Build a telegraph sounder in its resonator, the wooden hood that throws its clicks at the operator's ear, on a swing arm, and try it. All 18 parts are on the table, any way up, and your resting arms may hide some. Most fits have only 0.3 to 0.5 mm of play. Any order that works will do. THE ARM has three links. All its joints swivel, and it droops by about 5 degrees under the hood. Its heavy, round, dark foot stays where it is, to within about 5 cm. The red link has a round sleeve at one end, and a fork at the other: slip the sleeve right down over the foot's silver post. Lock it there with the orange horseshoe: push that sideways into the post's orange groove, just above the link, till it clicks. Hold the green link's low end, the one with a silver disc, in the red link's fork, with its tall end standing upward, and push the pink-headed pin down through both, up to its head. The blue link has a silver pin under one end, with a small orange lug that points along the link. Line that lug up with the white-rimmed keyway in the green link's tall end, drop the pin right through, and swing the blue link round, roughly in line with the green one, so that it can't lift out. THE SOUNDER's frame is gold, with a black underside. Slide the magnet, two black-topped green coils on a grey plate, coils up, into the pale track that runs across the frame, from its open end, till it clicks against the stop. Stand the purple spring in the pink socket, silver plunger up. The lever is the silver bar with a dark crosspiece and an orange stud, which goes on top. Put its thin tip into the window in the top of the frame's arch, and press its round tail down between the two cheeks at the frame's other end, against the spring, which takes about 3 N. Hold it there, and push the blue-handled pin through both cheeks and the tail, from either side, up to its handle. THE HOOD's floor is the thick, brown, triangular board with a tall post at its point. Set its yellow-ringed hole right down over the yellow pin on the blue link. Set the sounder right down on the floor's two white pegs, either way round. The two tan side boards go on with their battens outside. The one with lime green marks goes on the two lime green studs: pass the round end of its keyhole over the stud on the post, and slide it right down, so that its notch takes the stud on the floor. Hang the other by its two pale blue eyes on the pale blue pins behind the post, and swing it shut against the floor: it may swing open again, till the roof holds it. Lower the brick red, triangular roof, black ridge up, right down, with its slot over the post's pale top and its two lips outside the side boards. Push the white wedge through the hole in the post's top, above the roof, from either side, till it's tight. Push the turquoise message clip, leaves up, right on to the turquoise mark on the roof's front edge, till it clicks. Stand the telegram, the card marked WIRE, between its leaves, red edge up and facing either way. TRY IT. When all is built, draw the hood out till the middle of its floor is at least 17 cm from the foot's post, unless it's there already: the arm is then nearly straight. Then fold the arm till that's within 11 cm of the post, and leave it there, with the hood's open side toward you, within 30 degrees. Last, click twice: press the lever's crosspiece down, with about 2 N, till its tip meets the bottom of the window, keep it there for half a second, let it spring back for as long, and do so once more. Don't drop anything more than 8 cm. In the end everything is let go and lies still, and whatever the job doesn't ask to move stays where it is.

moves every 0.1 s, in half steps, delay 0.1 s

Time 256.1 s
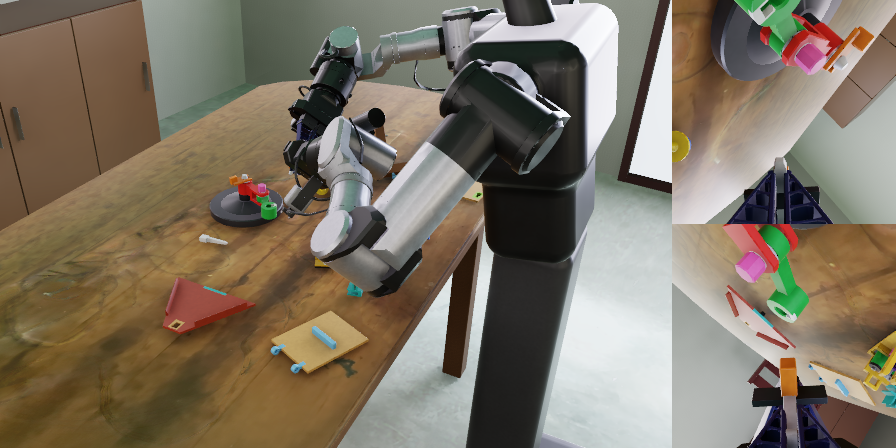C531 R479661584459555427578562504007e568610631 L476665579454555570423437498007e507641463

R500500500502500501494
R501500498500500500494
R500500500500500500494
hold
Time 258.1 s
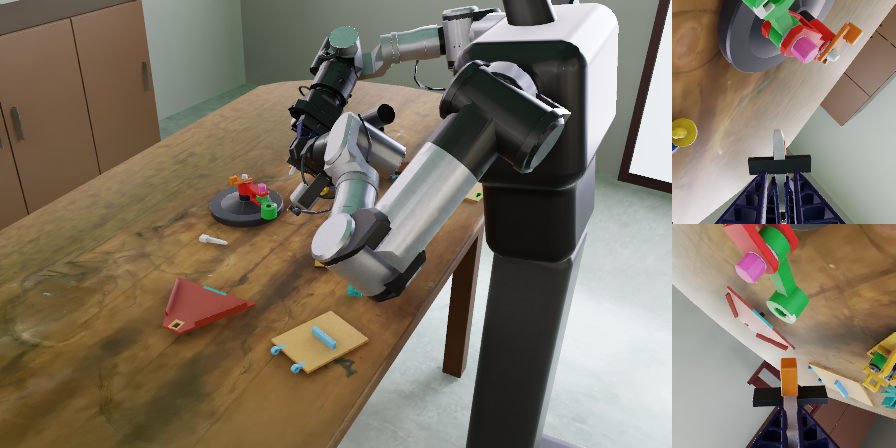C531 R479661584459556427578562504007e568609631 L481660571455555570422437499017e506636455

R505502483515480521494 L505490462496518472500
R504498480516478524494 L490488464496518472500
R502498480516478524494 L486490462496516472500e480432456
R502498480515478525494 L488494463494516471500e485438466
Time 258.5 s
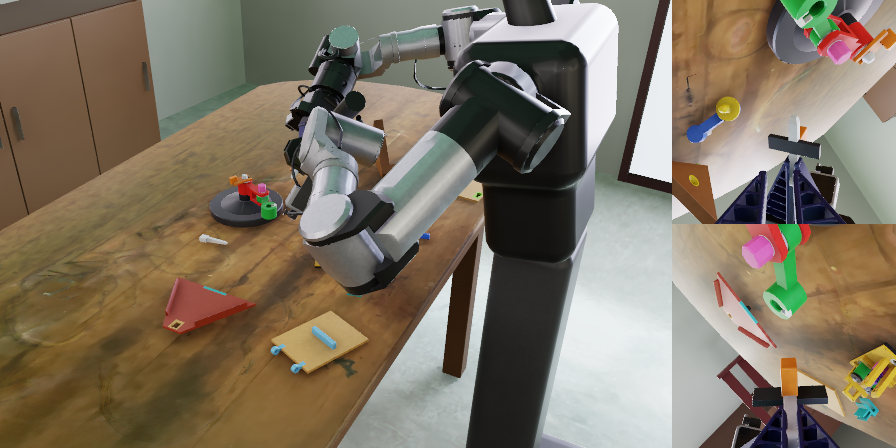C531 R480662581462558428565572523007e568609631 L483659563479565573411457514017e502623445

R504498480513478525494 L486494462495516469500
R504498480514476523494 L486494464494516471500
R504500480517476522494 L484494464492514471500
R505498476516476524494 L486496462490516470500
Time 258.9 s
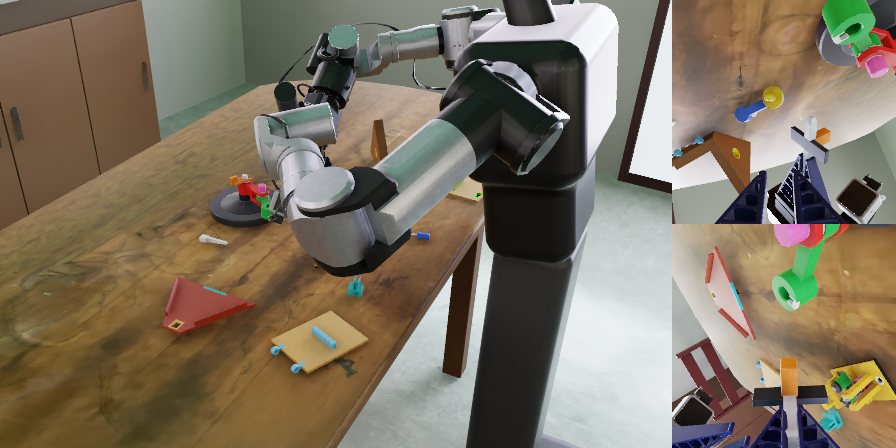C531 R481662577464560428546578542007e567609630 L484658556506570571406480528017e498614442

R506498479514476523494 L486494462490516470500
R506500481514476523494 L490494464491514468500
R504498478514476523494 L489494466490514470500
R504498478513476525494 L491496466490516470505
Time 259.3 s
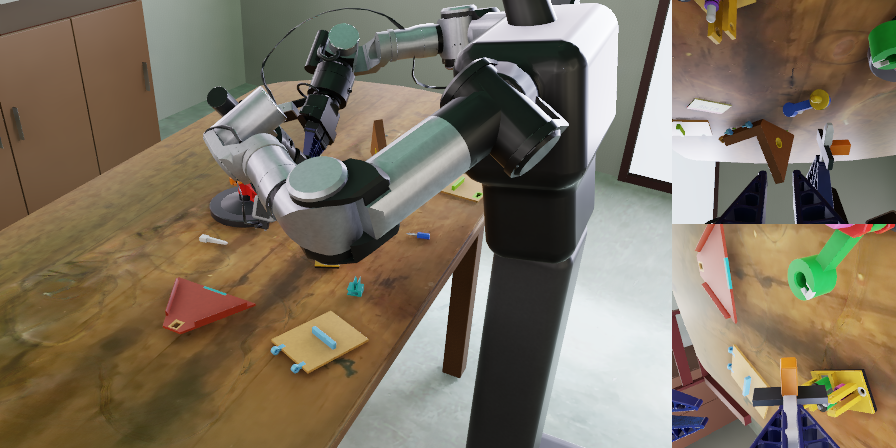C531 R483662573466562429524579557007e567609630 L483657547531571563409504541017e495612447

R502498480513476525494e499510496 L491496466488516469505
R504500480514476523494 L493498481492508483500
R507498477512476522494 L493498496
R506500479512476522494
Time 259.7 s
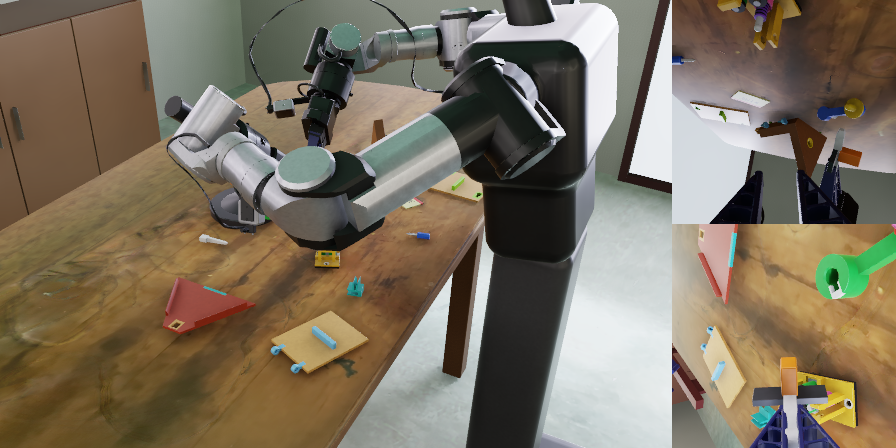C531 R483662569468563430499574567007e566609629 L482656543545569557413517547021e492612453

R504500478512476522494
R504498478514476523494
R504498478513474525494
R504500478512474522494
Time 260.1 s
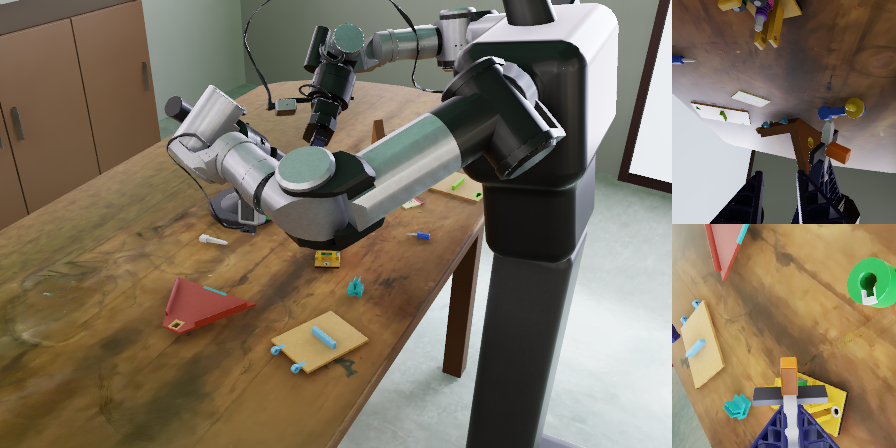C531 R484662565469565430474565572007e565609629 L482656543545569557414517547021e492612453

R504500478512474522494
R506500479512474522494
R506500479512474522494
R506500479512474522494
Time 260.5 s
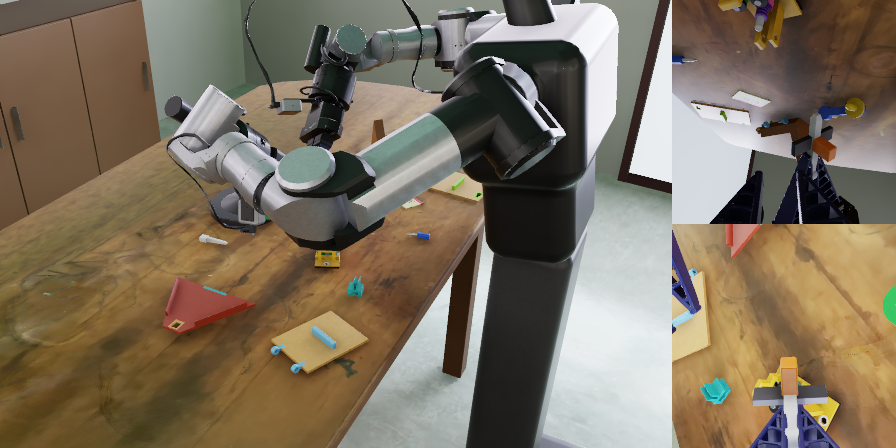C531 R485662562472567431451552570007e564609628 L482656543545569557414517547021e492612453

R504500478512474522494
R504502478512474522494
R506500479512474522494
R506500481511476520494
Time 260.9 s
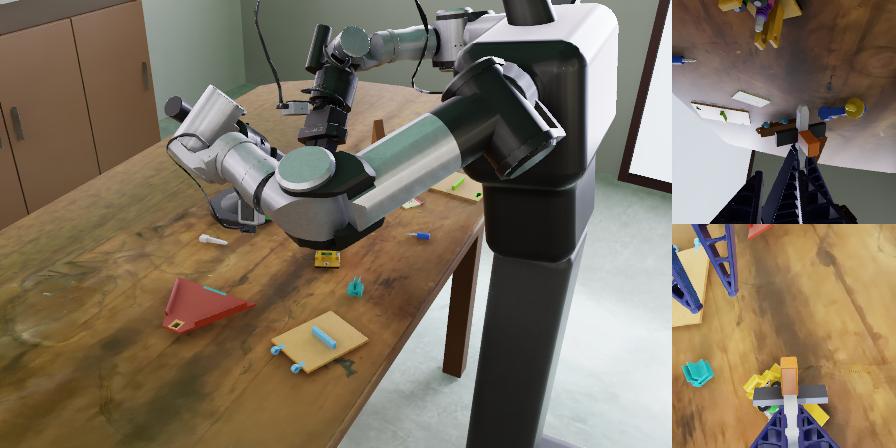C531 R486663558474568432430535562007e563609627 L482656543545569557414517547021e492612453

R503500482508478517494e496512493
R504502487506482514494e498512493
R504500487506484514494
R504500487508482515494
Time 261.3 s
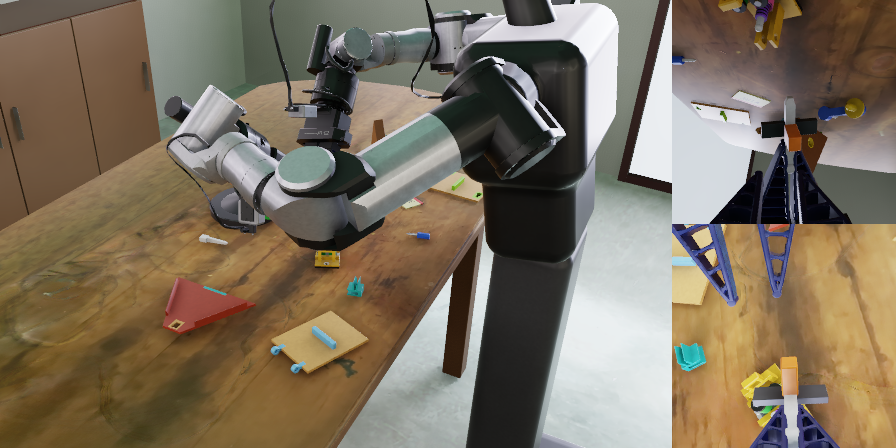C531 R487663555475569432419523553007e563610626 L482656543545569557414517547021e492612453

R504500487506482514494
R503500490502490507494
R501502496
hold
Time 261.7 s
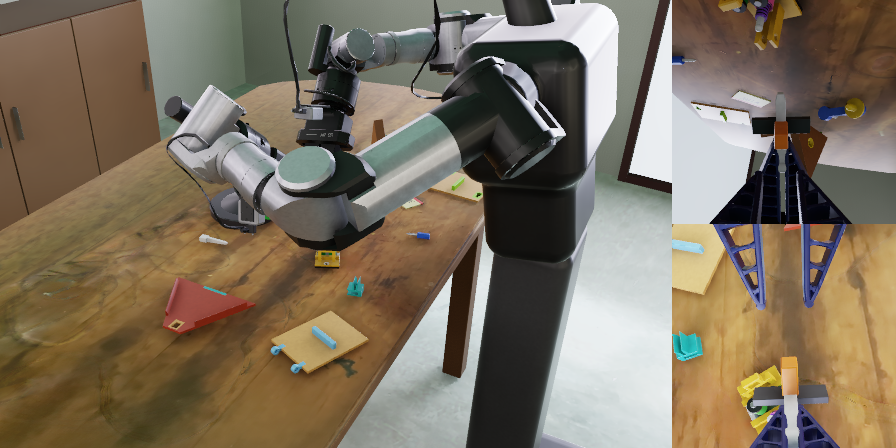C531 R487663553476570432414517547007e562610626 L482656543545569557414517547021e492613453

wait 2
L507514511
L513524519498502499500
L516520517
L510512515
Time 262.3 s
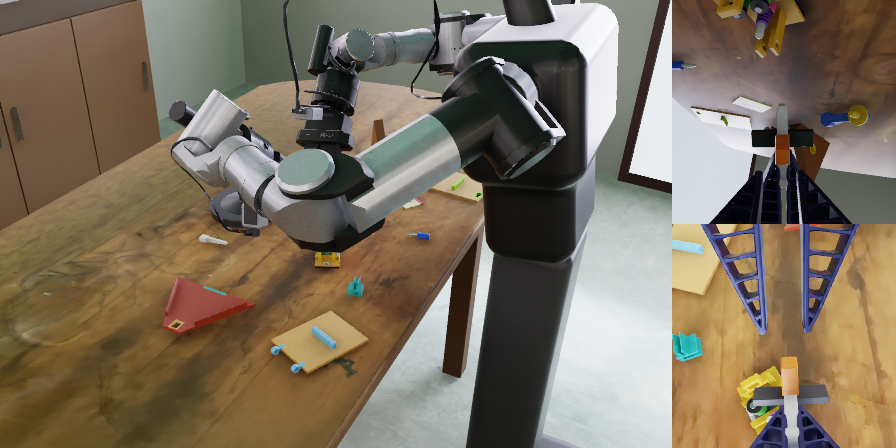C531 R487663553476570432413516547007e562611626 L484660545546570555414518548021e492614454

L508512515
L511514514
L507510511
L507508511
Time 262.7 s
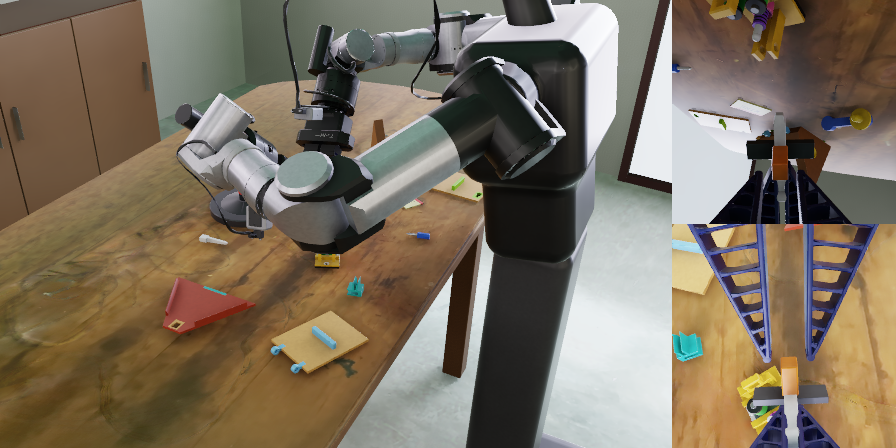C531 R487663553476570432413517547007e562611626 L485662547545570556414518548021e492616456

L507510511
L509510511
L506508508
L505504506
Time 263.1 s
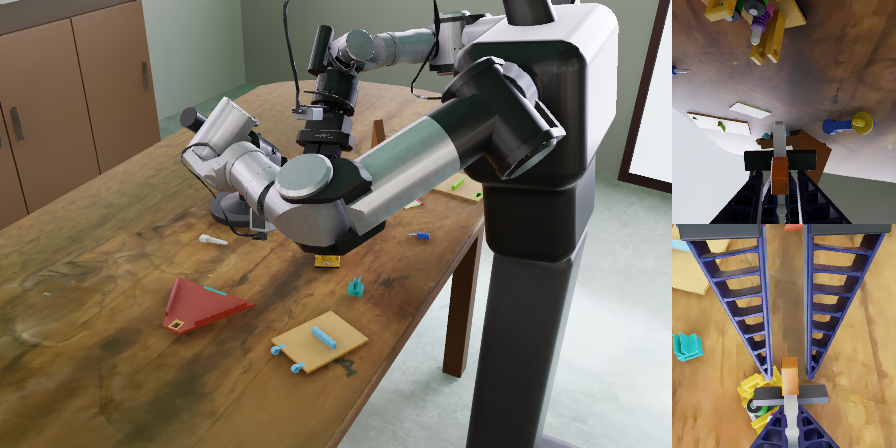C531 R487663553476570432413517547007e562611626 L486664549545570556414518548021e492616456

L501502502
L501500502500500500480
L501500504500500500480
L501500502500500500492
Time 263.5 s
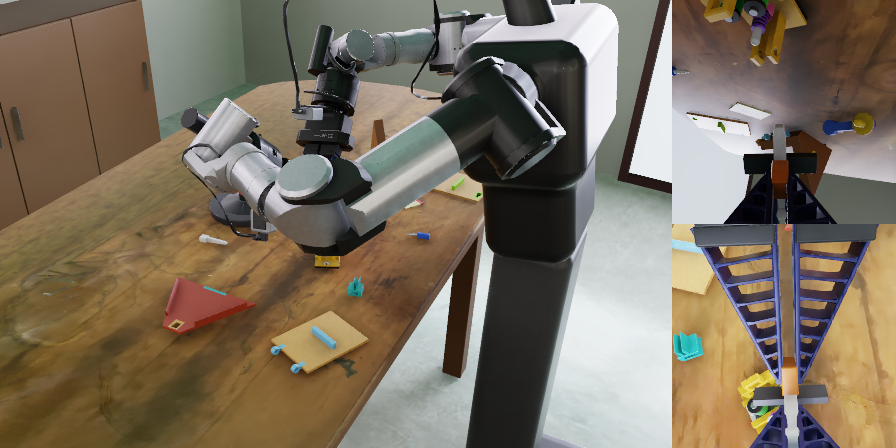C531 R488663553476570432414517547007e562611626 L486664549545570556414518548009e492617456

L501498502500500500492
L501498502500500500493
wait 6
R500502500
R500502500500500500514
R500502500500500500511
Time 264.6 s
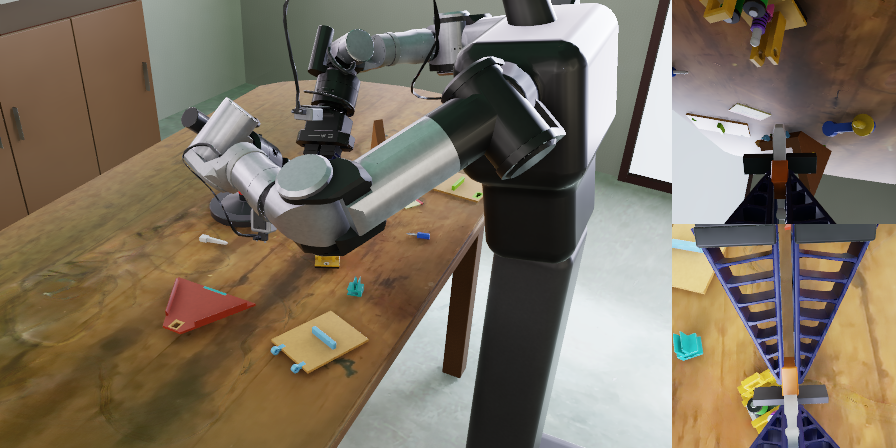C531 R488663553476570432413517547009e562611626 L487664549545570555414518548009e492617456

R500500500500500500507
L497502497
L497502497
L497502497
R506484516
R512468531
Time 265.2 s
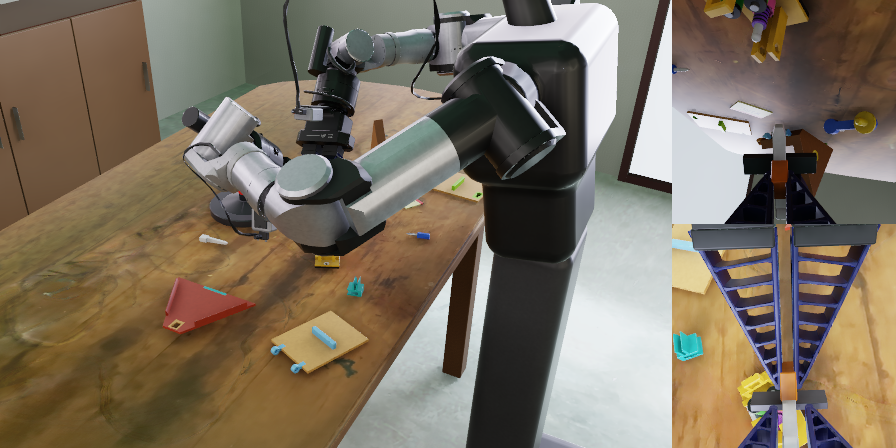C531 R488662554477570432413517547017e563610627 L487664549546570555414518548009e492617457

R520466539
R527470535502502499500
R539494522506512487500
R546512507509518478500
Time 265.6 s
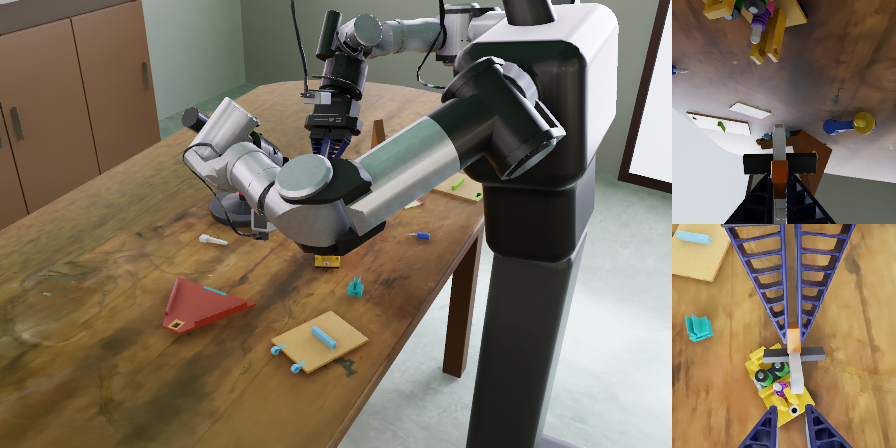C531 R494657561476572435417520552017e567606631 L487664549545570556414518548009e492617456

R548524502512520474500
R545524503513522477500
R547524504515520477500
R548522502513520477500
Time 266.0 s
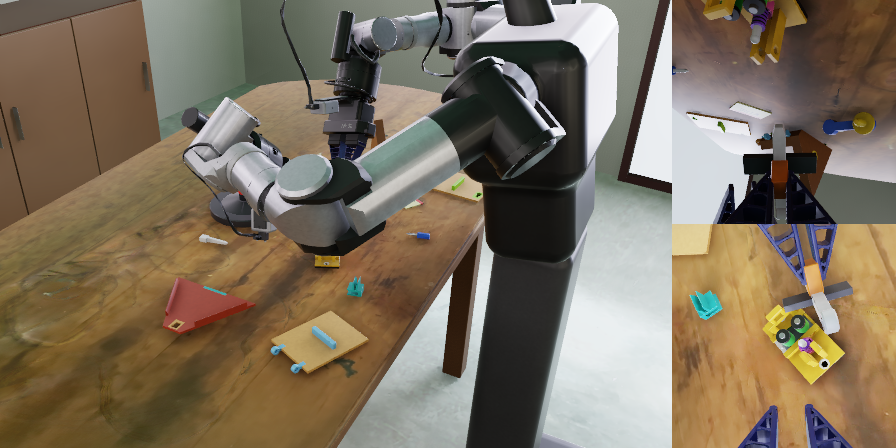C531 R503663561481581445431529567017e569603633 L487664549545570556414518548009e492617456

R547522504513524479500e501496502
R546524505515524479500e502500501
R549524502515524479505
R548522502514524481505
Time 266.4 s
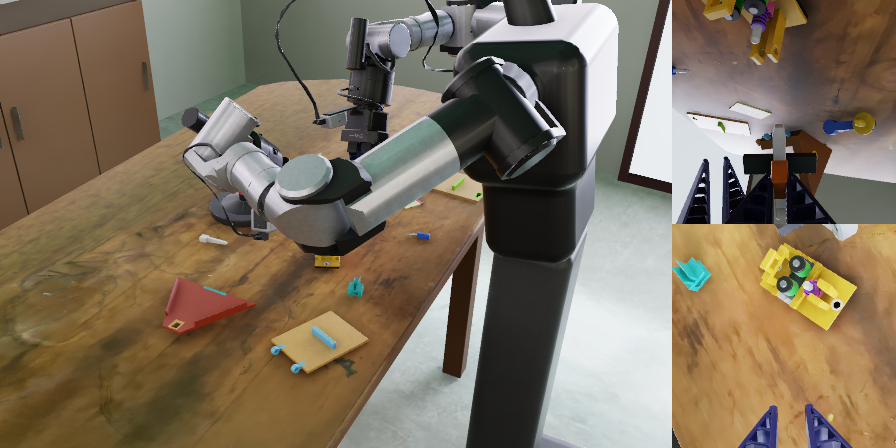C531 R513668562485589457451531581019e569602633 L487664549545570555414518548009e492617456

R548522502513524483505
R547522504515526484500
R547524504515526484500
R546522501515524484500
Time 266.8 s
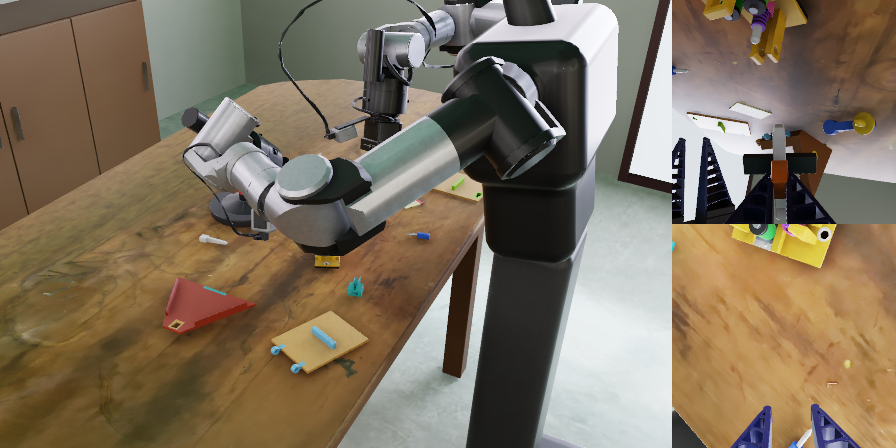C531 R522673562489594469473527592023e567601632 L487664549545570555414518548009e492617456

R548522502517526484500
R546522501517526486500
R548524502516526488500
R547524504518526489500
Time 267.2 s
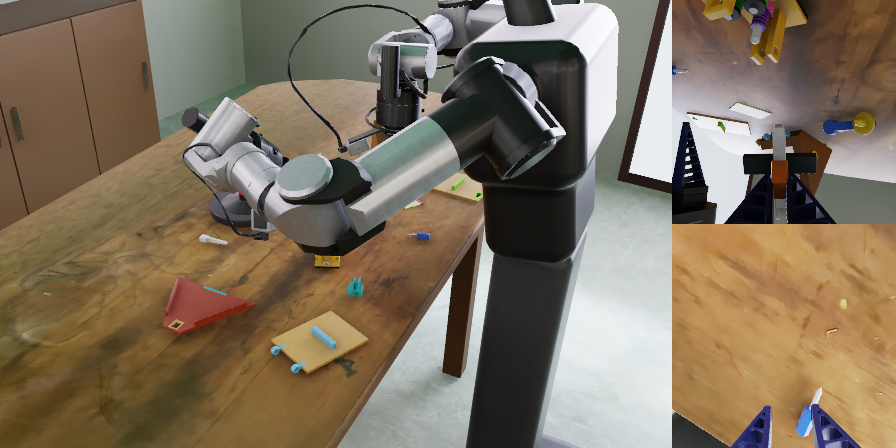C531 R532678563494598482496518598023e564602630 L487664549545570555414518548009e492617456

R543520502515524490500
R535516502512520493500e489518486
R528514504512516495500e493518489
R516508501506508495500
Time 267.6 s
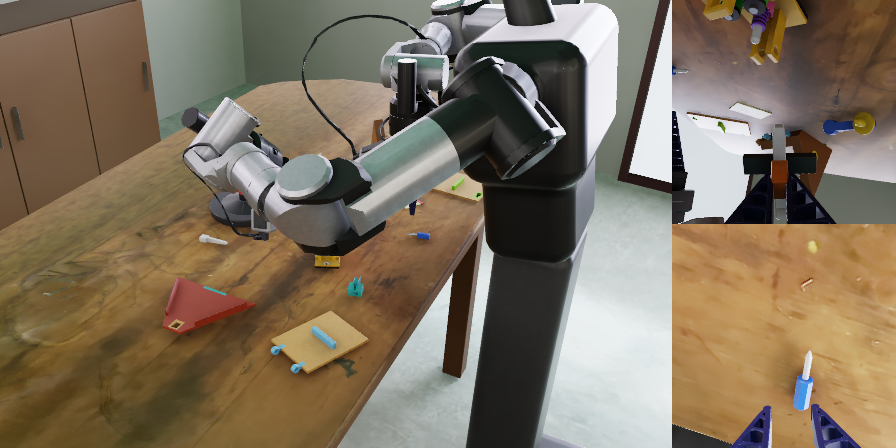C531 R539682563497600493513508599023e562604628 L487664549545570555414518548009e492617456

R515506500505508497505
R516508503507510498505
R516508501505508497500
R514506502505508497500
